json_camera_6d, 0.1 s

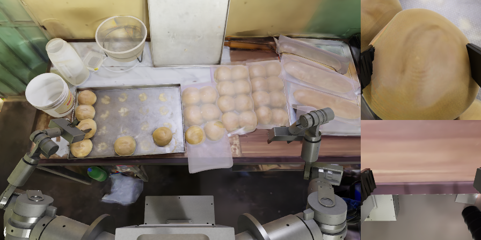R 518 112 1246, 2 36 93, 100 -1 -1, 96. L -547 39 1343, 33 -12 94, 83 52 -23, 72. Camera 1317, 0 -38 -92
{"right": {"position": [0.518, 0.112, 1.246], "rotation": [-0.007, -0.931, 0.364, 1.000, -0.012, -0.012], "gripper": 0.096}, "left": {"position": [-0.547, 0.039, 1.343], "rotation": [0.459, -0.848, -0.266, 0.825, 0.518, -0.225], "gripper": 0.072}}

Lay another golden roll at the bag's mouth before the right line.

{"right": {"position": [0.518, 0.112, 1.246], "rotation": [-0.007, -0.931, 0.364, 1.000, -0.012, -0.012], "gripper": 0.096}, "left": {"position": [-0.547, 0.026, 1.314], "rotation": [0.460, -0.846, -0.270, 0.825, 0.519, -0.223], "gripper": 0.069}}
